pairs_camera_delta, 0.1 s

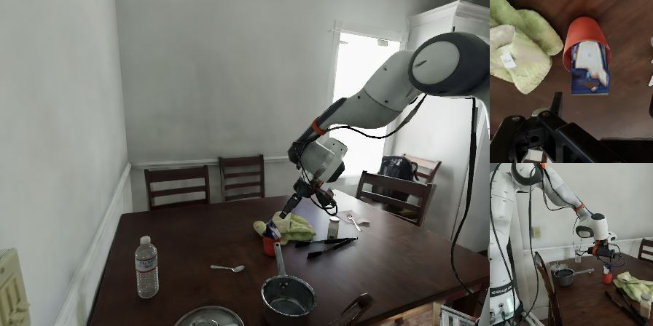R 157 202 943, -48 80 37, -43 15 -89, 86. Camera 590, 3 -98 -22

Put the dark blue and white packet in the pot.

position x=-5 y=+8 z=+8 rotation rx=+2.0 ry=+0.6 rz=-0.1 grip=+1
